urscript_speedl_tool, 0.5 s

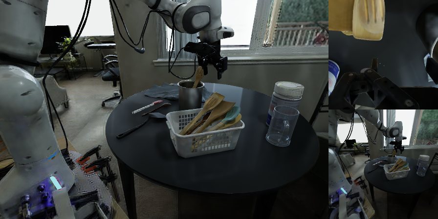R 214 253 819, 16 97 18, -64 -4 77, 74. Camera 499, -2 46 89, 100 3 0

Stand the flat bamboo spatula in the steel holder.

speedl(in_tool([0.031, -0.048, 0.002, 0.03, 0.12, 0.07]), a=5)
rq_move(42)
